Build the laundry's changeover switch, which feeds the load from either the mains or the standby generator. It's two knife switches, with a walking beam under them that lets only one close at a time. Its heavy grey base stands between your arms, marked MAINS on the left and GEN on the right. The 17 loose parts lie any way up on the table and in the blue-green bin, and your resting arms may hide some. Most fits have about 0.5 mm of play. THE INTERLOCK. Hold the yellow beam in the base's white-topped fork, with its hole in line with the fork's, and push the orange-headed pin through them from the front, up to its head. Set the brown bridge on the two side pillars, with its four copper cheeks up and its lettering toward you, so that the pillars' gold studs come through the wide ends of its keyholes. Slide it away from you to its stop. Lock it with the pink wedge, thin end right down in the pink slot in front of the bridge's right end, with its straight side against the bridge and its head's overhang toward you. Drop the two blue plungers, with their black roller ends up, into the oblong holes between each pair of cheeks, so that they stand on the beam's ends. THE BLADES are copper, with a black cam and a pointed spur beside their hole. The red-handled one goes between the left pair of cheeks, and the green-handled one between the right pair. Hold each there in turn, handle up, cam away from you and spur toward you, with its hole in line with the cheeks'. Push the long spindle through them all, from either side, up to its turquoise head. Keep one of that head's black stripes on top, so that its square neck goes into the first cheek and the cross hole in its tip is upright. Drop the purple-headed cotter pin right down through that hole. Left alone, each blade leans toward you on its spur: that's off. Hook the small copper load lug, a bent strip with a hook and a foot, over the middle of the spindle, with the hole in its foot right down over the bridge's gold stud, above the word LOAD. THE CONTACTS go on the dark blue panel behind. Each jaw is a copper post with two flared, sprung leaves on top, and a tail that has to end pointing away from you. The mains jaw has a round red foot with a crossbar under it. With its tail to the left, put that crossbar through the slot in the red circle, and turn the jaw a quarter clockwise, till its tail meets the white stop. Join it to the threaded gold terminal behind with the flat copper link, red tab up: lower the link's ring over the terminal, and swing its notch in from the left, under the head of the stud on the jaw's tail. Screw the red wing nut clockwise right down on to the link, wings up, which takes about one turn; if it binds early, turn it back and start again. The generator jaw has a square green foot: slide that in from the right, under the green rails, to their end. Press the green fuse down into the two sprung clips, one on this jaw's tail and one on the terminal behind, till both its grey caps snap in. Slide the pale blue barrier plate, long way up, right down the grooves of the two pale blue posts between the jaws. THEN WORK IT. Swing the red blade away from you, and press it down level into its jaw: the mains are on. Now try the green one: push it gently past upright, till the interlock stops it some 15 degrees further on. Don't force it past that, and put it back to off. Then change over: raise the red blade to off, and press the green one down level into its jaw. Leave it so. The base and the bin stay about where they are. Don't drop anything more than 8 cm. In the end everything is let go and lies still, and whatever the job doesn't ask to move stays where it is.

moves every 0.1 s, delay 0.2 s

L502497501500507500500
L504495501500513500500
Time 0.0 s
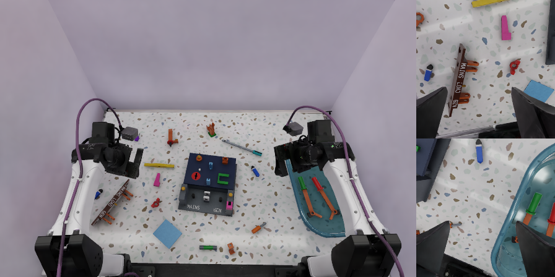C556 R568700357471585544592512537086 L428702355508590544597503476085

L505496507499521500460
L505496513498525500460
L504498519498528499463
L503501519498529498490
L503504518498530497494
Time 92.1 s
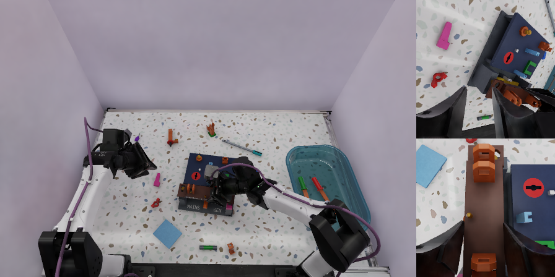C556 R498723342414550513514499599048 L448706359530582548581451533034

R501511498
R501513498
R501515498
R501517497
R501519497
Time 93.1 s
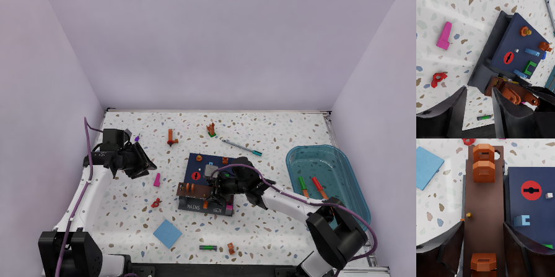C556 R497724343413548514514498599048 L448706359530582548581451533034

R503516494497499498490
R504516494497500498490
R500500500500500500490
R500500500
hold
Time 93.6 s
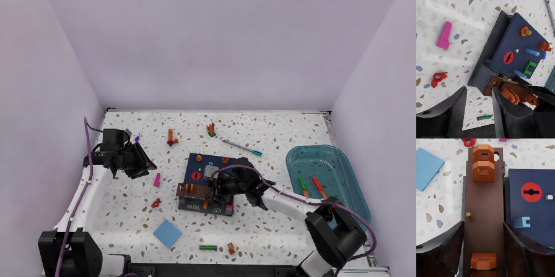C556 R497724343412546513513497599048 L448706359530582548581451533034

hold
R501497501497501500490
R501494501495501500490
R501494501495501500490
R500494500496501500490
R501495499497501500490
R502496498
R503497497
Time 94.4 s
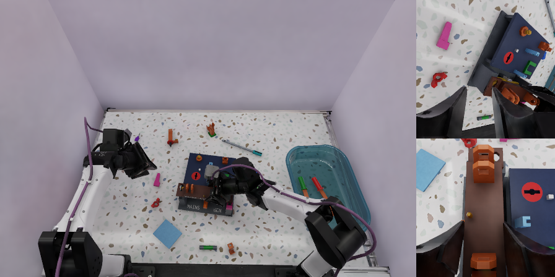C556 R497724343412546513514499599048 L448706359530582548581451533034

R505498495
R506498494
R507499493
R507499493
R507499493
R506499494497501499490
R506499494497501498490
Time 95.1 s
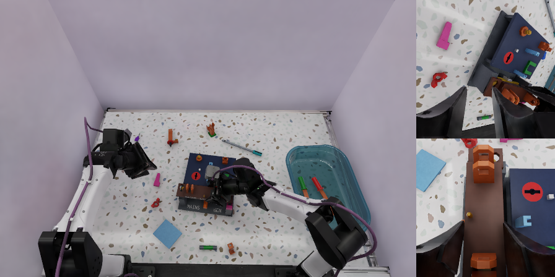C556 R497724343412545513514498599048 L448706359530582548581451533034

R506499494497501498490
R506499494497501498490
R506499495497500498490
R504499496
R502498499
R501498499
R501498499
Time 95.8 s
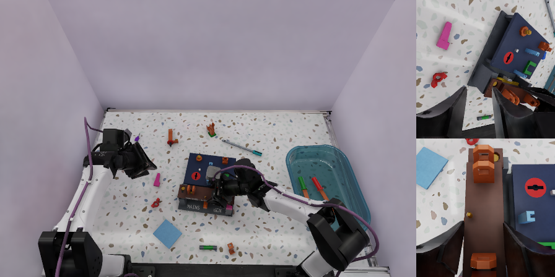C556 R498724342412547513514500599048 L448706359530582548581451533034

hold
hold
R498500502
R497500502
R497500502
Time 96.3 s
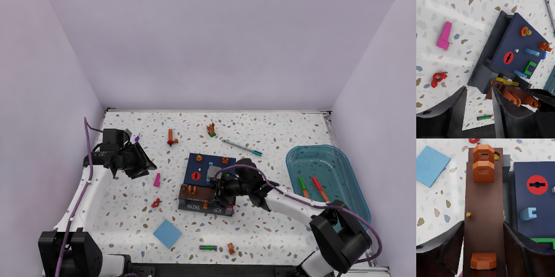C556 R499724341413547512514502599048 L448706359530582548581451533034

R497501502
R497503505502500501490
R496505506503500501490
R496505506503500501490
R496505506503500501490
R498505506503501500490
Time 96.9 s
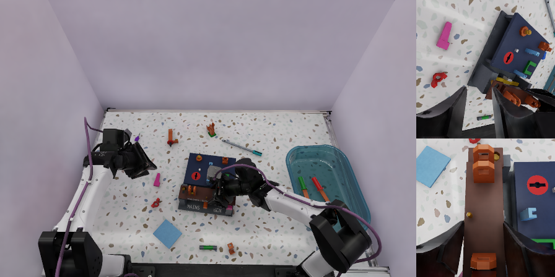C556 R499724341413547511514502599048 L448706359530582548581451533034

R498506506503501500490
R498507506503501500490
R498507506503501500490
R500500500500500500490
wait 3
R500499500501500500490
R500498500502500500490
R498498502
R497499503
R497499503
R497499503
R497499503
R497499503
